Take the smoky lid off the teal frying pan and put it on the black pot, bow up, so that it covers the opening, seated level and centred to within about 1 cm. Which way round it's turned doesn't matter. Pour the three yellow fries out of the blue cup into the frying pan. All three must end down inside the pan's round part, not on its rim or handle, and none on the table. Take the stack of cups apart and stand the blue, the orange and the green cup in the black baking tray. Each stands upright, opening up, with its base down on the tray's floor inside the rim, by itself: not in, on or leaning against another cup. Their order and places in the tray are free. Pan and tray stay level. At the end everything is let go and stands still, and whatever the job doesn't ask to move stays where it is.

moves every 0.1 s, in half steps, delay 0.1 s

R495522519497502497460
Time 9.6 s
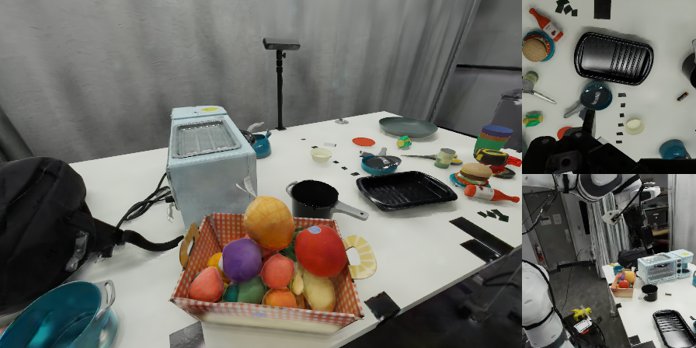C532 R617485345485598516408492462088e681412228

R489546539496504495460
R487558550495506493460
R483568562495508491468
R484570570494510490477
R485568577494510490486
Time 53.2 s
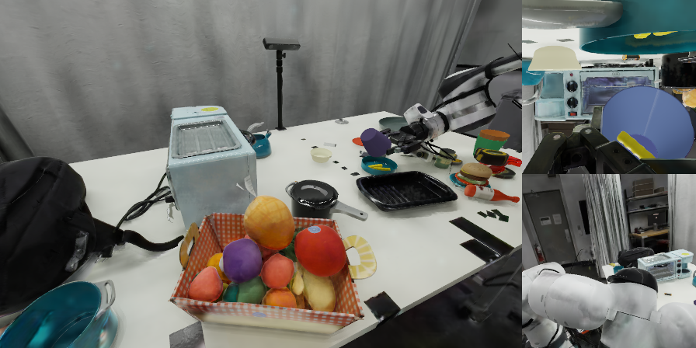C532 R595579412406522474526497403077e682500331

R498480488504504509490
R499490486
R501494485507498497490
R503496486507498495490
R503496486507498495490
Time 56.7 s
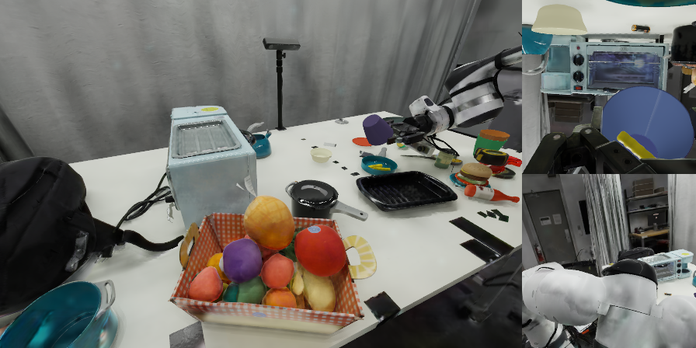C532 R593570412404516478522501403077e686493331

R518534491
R513526495
R506518498
R499500496
R492482495
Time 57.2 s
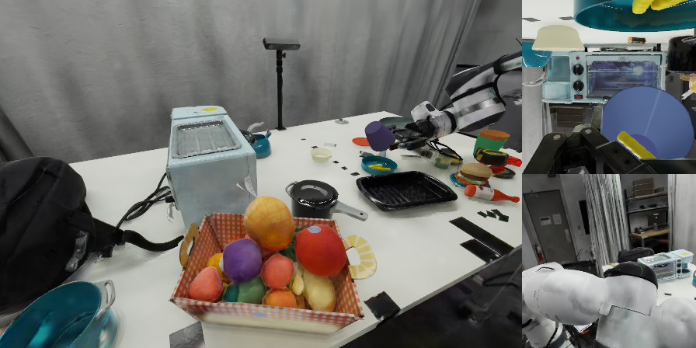C532 R596575411404517478522499403077e685494331

R492482495
R493484494
R497488493
R502490493
R502490493
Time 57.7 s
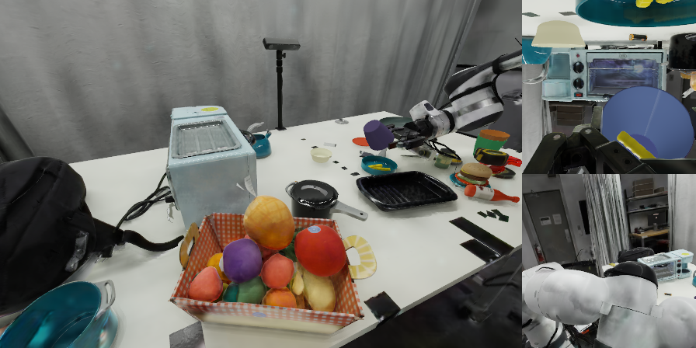C532 R595574412404517478522500403077e685494331

R502490493
R502492493
R501494491
R501498491
R501502491
R502504495
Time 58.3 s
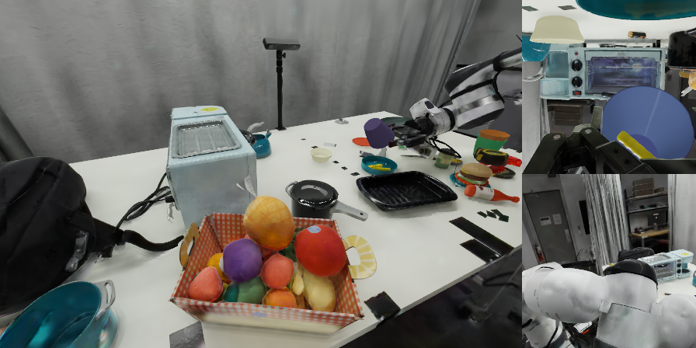C532 R595572411404517477523500403077e685493331

R503504497
hold
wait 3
R494500500505496492490
R487502501510492481490
R478506500516486468490
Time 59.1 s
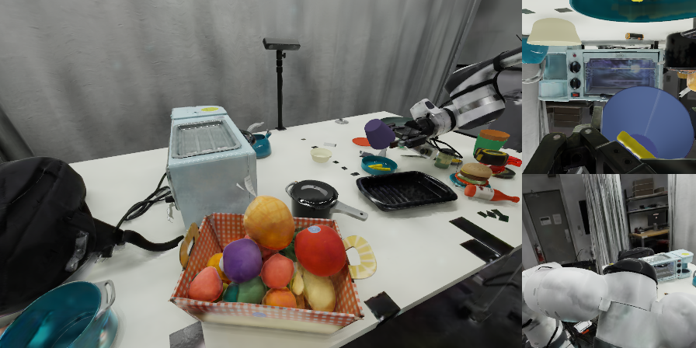C532 R595572411405518476524500403077e684491331

R470510499521482455490
R465514499523480448490
R467516498524480446490
R469520497523480444490
R473522498523480444490
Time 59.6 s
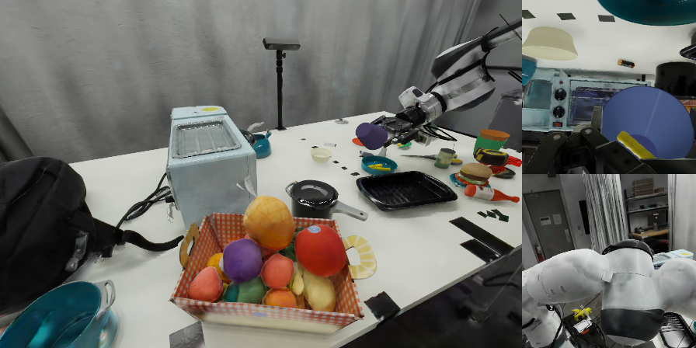C532 R589573410414542470536505407077e676482332

R471526498521482444490
R470528499522482446490
R466532500524482446490
R462536502524482446490
R456544502525482447490
